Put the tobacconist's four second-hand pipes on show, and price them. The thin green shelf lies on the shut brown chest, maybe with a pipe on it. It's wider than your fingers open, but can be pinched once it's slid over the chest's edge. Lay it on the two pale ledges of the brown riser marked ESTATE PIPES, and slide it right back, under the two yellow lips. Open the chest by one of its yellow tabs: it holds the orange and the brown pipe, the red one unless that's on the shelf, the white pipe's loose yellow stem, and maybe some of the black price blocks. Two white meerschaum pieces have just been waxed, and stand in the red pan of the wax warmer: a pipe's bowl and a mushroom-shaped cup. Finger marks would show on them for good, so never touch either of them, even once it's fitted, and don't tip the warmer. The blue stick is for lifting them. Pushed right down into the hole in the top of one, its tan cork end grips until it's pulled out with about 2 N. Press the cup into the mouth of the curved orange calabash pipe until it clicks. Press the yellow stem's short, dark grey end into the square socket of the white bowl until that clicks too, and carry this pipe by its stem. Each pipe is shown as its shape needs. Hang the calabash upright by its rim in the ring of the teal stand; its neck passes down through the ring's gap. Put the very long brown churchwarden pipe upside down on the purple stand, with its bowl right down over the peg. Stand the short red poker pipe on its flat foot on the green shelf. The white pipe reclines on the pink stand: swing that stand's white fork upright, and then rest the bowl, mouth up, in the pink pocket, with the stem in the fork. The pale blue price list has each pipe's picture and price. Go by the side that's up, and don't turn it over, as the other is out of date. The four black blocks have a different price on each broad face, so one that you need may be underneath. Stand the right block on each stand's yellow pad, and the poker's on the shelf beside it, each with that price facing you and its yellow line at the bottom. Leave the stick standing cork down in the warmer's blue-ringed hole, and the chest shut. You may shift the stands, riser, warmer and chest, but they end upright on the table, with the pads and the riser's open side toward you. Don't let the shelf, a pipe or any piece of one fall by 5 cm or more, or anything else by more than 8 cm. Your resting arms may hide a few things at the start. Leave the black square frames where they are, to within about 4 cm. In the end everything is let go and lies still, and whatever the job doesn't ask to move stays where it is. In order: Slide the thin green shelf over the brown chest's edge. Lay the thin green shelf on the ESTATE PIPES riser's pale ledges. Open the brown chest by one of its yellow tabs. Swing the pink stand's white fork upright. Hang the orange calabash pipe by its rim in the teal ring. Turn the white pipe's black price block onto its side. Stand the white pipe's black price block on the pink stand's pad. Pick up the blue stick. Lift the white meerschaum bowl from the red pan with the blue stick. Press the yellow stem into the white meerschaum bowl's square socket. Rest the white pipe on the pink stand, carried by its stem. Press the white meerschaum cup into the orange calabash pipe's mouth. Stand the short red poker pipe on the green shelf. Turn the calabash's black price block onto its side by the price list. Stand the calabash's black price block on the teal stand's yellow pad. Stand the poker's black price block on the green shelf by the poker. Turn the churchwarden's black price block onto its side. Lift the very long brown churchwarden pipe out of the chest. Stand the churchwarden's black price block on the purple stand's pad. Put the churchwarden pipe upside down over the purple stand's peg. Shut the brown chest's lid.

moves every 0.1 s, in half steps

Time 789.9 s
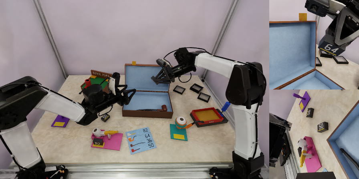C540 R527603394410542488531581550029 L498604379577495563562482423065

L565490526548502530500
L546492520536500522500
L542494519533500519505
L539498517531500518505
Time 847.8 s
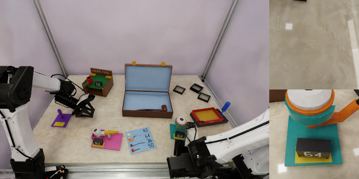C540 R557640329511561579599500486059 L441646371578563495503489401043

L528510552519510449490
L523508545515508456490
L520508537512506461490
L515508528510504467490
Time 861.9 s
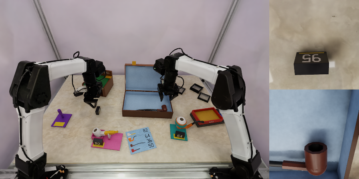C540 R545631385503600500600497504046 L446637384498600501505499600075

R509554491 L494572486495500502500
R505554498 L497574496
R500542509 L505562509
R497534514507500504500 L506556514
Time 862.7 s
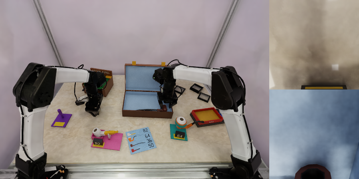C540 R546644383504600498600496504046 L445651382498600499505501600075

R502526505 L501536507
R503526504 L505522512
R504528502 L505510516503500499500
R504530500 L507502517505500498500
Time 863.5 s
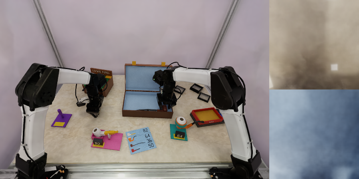C540 R545647384503600500600497504046 L445655383498600500505500600075

R499508506 L505500513
R500506504 L505498513
R500506504 L504498511
R500506504 L504500511
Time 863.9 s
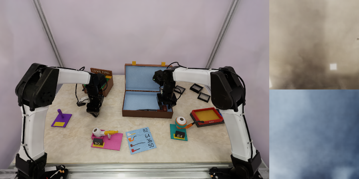C540 R545647384503600500600497504046 L446654384499600501505499600075

R499506506 L503500508
R499506506 L500502504
R500504504
hold
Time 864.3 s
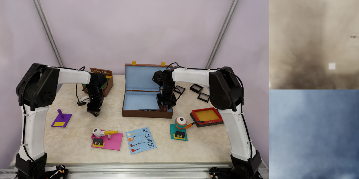C540 R545649385503600500600497504046 L446654385499600502505498600075

hold
R500498500502500501460 L499500497497500501460
R500498500502500501460 L499500497497500501460
R500498500502500501469 L499500497498500499460
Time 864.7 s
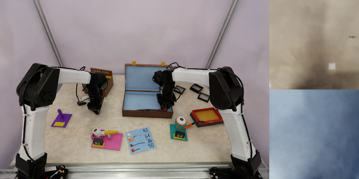C540 R545649385503600500600497504028 L446654385499600502505498600044

R500498500502500501472 L499500497498500499460
R500498500502500501472 L498500495497500501460
R500498500500500500472 L498500495497500501460
L498500495
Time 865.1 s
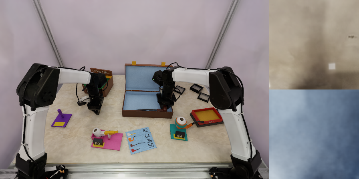C540 R545649385503600500600497504028 L446654385499600502505498600044

L498500495
L498500495
hold
hold
hold
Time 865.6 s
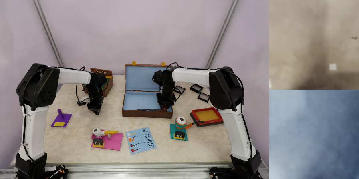C540 R545649385503600500600497504028 L446654384499600501505499600044

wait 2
R505482494496500498490 L498476495500510500490
R510466489495500497490 L495452487500520500490
R507440490494500499490 L492436480501532498490
R502416492492502503490 L488424479504540497490
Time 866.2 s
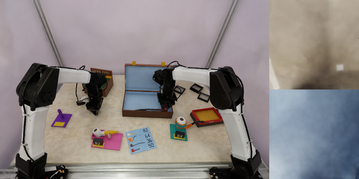C540 R546645385504600498600496504028 L445653382497600497513503599044

R493408496494504508490 L480424477507546495490
R488414496492508512490 L473432473509550495490
R478442485485512517490 L458448464506554496490
R468466475480514522490 L443464452503558499490
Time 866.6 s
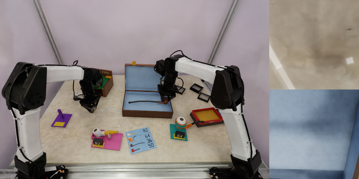C540 R543633386497600498600503502028 L441644378498600500533500595044

R452486461473520527490 L434472449501562498490
R438498449466524532490 L428472451504564497490
R425498445464528536490 L426474452505566498490
R416498439463528540490 L426476455506568496490
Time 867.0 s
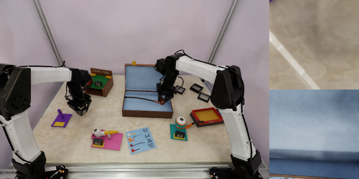C540 R538631382485598489599514494028 L430642371498600499552502585044

R419500438464526538490 L430480461506570496490
R418502435464524536490 L434484467506570496490
R425494448473520531490 L450490475505564498490
R434486458481516529490 L462492481505556498490
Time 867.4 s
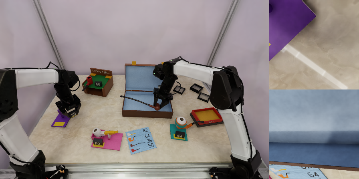C540 R530635374471592474595524478028 L418641365499600499575501566044

R446480469488512525490 L471494486507550499490
R453476473491510522490 L471494486507546499490
R455476473493510523490 L469494487507542499490
R457480470494508521490 L467494490508542497490
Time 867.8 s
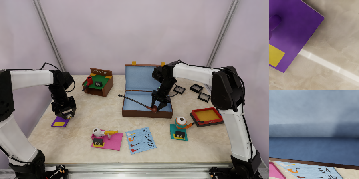C540 R527636371465589471592528472028 L414641363500600498585501553044

R458484468492508521490 L469494491508542497490
R457486470492508521490 L468496489507542499490
R457488470492508521490 L471496490510542498490
R460490469492508521490 L472496493510542498490
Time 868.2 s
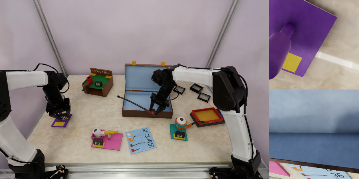C540 R524638367459586469589531467028 L408641360501600497593501537044

R460488469493506519490 L471498495510542498490
R460488472493506519490 L472498497512542499490
R464482478496504518490 L467500495512548499490
R470478483497504516490 L462502497512552499490
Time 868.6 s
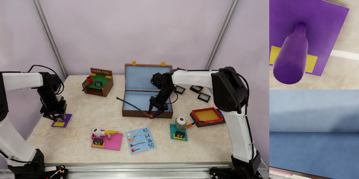C540 R522641364456584467588532465028 L403642358501600496597500523044

R474472489498502513490 L464504500512550499490
R476468490500502513490 L469506505512546499490
R478470489499500511490 L480516508513540502490
R478470489499500511490 L488522512513532502490
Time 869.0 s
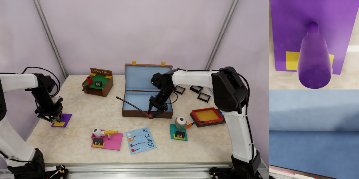C540 R521640364454582467587534464028 L398643356502600496600498503044

R481474488500500509490 L493520514513524502490
R486482493499500506490 L496518518511516501490
R493492496 L496520518511510501490
L497524516509508500490
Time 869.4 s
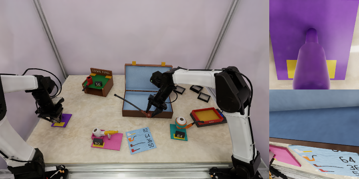C540 R518636363451581467585537464028 L397645357501600499600499496044

R502506501 L498528513506508501490
R504506502 L498530513506506501490
R504506502 L498528513506506501490
R504506502 L499522511506506501490
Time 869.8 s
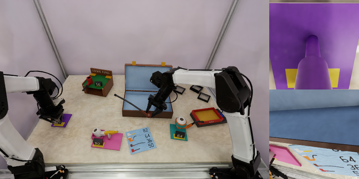C540 R518636363451580467585537464028 L397648357501600498600499495044

R504506502 L499514511506504501490
R502506501 L500510509506504501490
R502506501 L500508509506504501490
R502506501 L501508507506504501490
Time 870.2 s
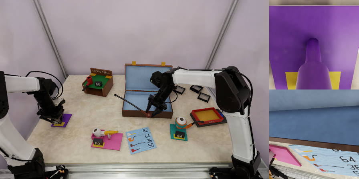C540 R518636363451580467585537464028 L397648358501600499600499494044

R502506501 L501508507506504501490
R502506501 L501508507506504501490
R502506501 L500504504
R502506501 L500500504
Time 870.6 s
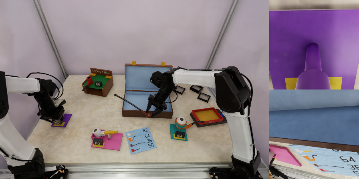C540 R518636363451580467585537464028 L396650358501600500600499493044

R502504501 L501498503
R502504501
R502504501
R502504501 L500496500
R502504501 L500496500
R502504501 L502496501
R502504501 L502496501
R500504500 L500496500
R500504500
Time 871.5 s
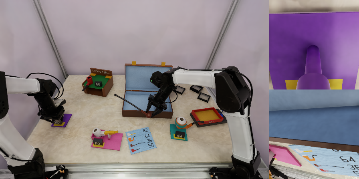C540 R518636363451580467585537464028 L396650359501600501600499492044

R500504500 L499502502
R502504501 L500508504
L501514503
L501518503
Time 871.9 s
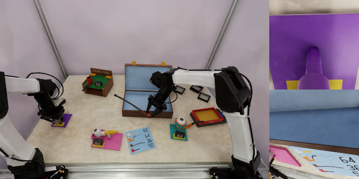C540 R518637363451580467585537463028 L396650359501600502600500492044

L500520500
L500520500
L500518500
L500518500
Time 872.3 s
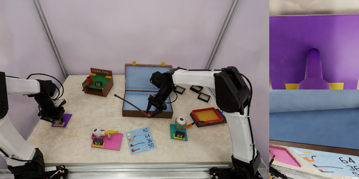C540 R519637363451581467586537463028 L396651359500600503600500492044

L501516498
L501516498
L501514498
L501514498
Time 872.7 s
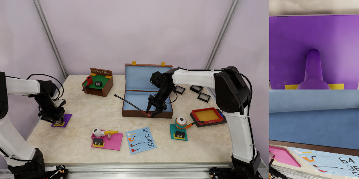C540 R519637363451581467586537463028 L396651359500600503600500492044

L501512498
L501512498
L501506498
hold
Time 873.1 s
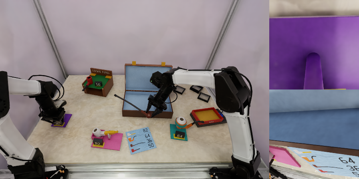C540 R519637363451581467586537463028 L396653359501600502600499492044

L500500500498498499516
L500500500498500499516
L500500500498500499515
hold
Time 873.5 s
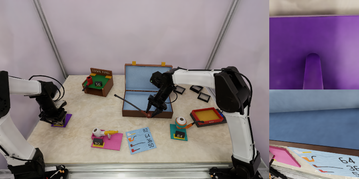C540 R519637363451581467586537463028 L396653359501600501600499492058

L499496502
L499496502
L501496503
L502496501
L502496501
L499496502
hold
L499496502
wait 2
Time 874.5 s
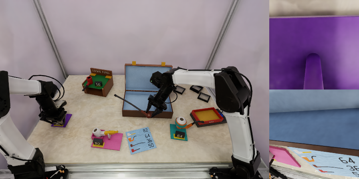C540 R519637363451581467586537463028 L396653359501600501600499492058

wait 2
L501470489498500499500
L503442479494500499500
L500416482496506503500
L496402489504510506500
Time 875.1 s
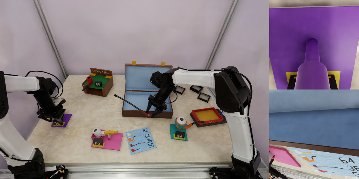C540 R519637363451581467586537463028 L396646358501600500600499492058

L506400492512524512500
L514404489514534518500
L538408490517542524500
L558406495519546525500
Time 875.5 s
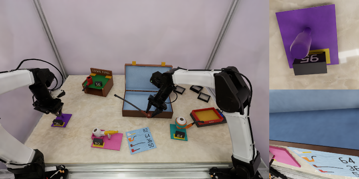C540 R519637363451581467586537464028 L400632358494599509597508477058

L569416501523544527500
L572426504525542526500
L572444504525540526495
L573454505527538527495
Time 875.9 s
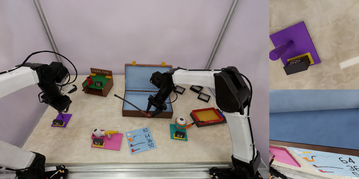C540 R519637363451581467586537464028 L413622358488597522586521454055

L546468507522524520500
L547470510522520518500
L553470510522518518500
L553470510523518516500
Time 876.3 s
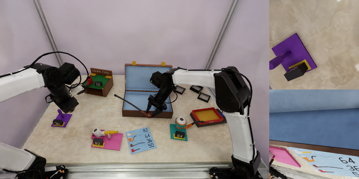C540 R519637363451581467586537464028 L420619357484594529578530445054

L569470509524522514500
L566472510524520514500
L565474512524520514500
L579476512524524514495
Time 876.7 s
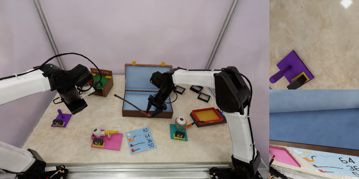C540 R519637363451581467586537464028 L433616356484591539565540435054

L579482512522524515495
L579484512522522515500
L583482512524524514500
L585480513527526513500
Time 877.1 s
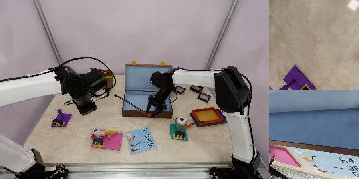C540 R519637363451581467586537464028 L446614355484586548549549428049

L578480514526522511500
L584480515528526511500
L588480517528528511500
L577482516526526511500
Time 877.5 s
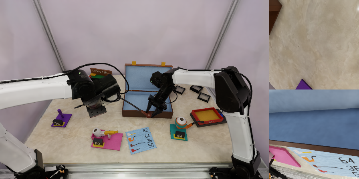C540 R519637363451581467586537464028 L458613355487582556534557425049

L583484512528530511494
L586484511530534512494
L593484510532542516494
L598486508534544517500
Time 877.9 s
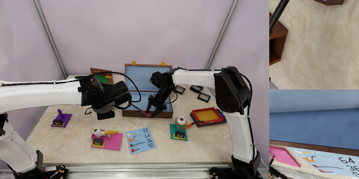C540 R519637363451581467586537464028 L469613353492576564515565425042

L593488510534546517500
L591490509537546516500
L589492508537546516500
L587500505536546518500
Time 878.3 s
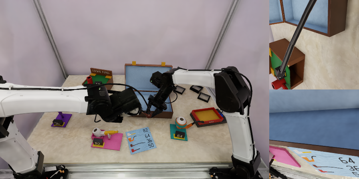C540 R519637363451581467586537464028 L482612353503568574492574433041

L581512502535546519500
L578516500535546519500
L559510502530532512500
L555506502527530509500
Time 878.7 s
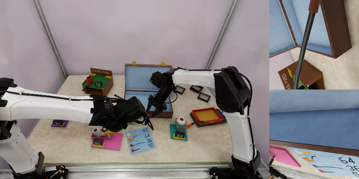C540 R519637363451581467586537464028 L491615352513560579470578445041

L550504502525526508500
L545510500523526507500
L537510498520520505500
L530510497518518504500
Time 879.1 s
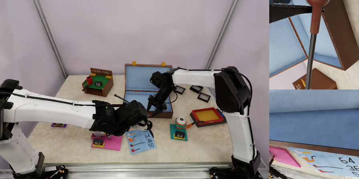C540 R519637363451581467586537464028 L496617352520556580460579455041

L526510497516514503500
L522512495516514503500
L521514495514512503500
L519516494514512503500
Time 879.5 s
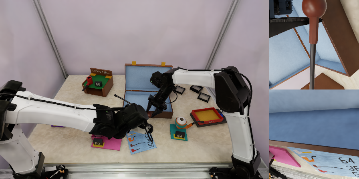C540 R519637363451581467586537464028 L498618351524554581453579461041

L520514496513512502500
L515510496512508499500
L513506497510506498500
L510504498507502495500
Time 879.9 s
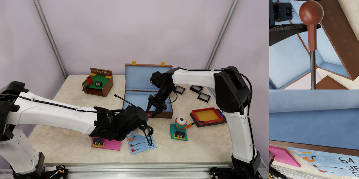C540 R519637363451581467586537464028 L499619351526552581450579465041

L508504497506500496500
L505506498504500496500
L505506498504500496500
L503504499504500496500
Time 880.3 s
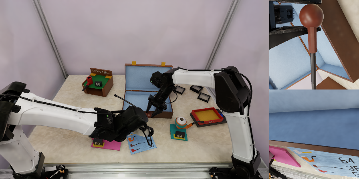C540 R519637363451581467586537464028 L500620351527551581450580466041

L502500501504498496500
L502496501
L502496501
hold
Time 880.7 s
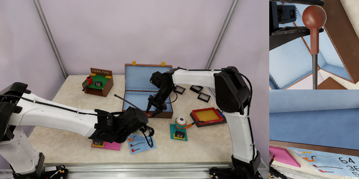C540 R519637363451581467586537464028 L500620351528549582452581468041

hold
hold
hold
L508510515500502500500
L518516531501504498500
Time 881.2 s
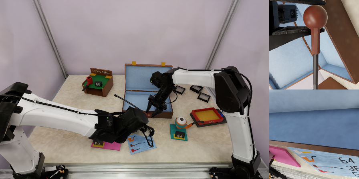C540 R519637363451581467586537464028 L501620351528549583452582468041

L523524545
L523528554
L519524556
L520518550497504496500
